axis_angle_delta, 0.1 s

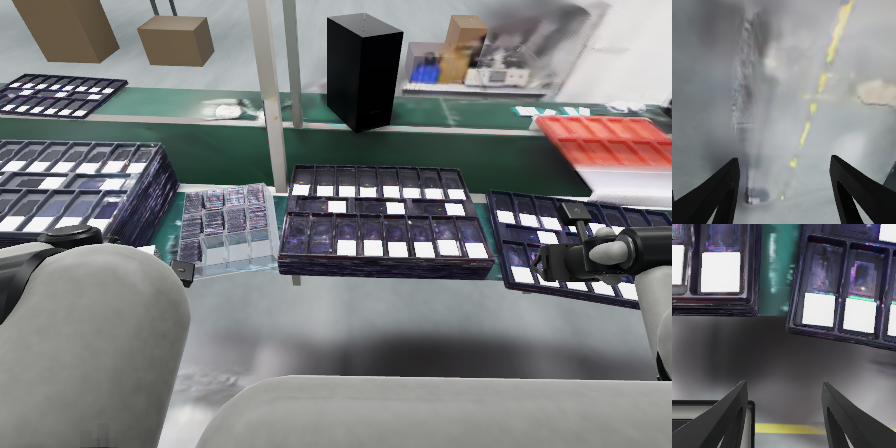R 469 -382 115, 53 0 -85, 0 -100 0, 47. L 385 419 78, -1 8 -100, -98 -19 -1, 57. Base. Camera 62 56 656, 69 -1 -73, 1 -100 2

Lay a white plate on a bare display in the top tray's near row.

right position: 0.0 0.0 0.0; gripper: 4.8
left position: 0.0 0.0 0.0; gripper: 5.8
base: 1.0 0.3 0.0
